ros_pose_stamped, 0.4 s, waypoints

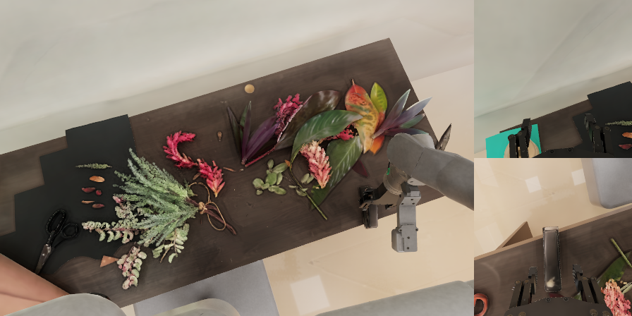R 163 -495 79, -16 4 -99, 25 97 0, 48. L 475 338 249, 81 -19 -56, -25 -97 -3, 72. Camera 115 -140 1018, 26 -8 -96, -28 -96 0
right_pose: {position: {x: 0.1628, y: -0.4949, z: 0.0792}, orientation: {x: -0.124, y: -0.989, z: -0.010, w: 0.083}}
right_gripper: {position: 0.0485}
left_pose: {position: {x: 0.4752, y: 0.3377, z: 0.2494}, orientation: {x: 0.875, y: -0.116, z: 0.468, w: 0.045}}
left_gripper: {position: 0.0724}

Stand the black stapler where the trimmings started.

right_pose: {position: {x: 0.1631, y: -0.4983, z: 0.0276}, orientation: {x: -0.124, y: -0.989, z: -0.009, w: 0.085}}
right_gripper: {position: 0.0478}
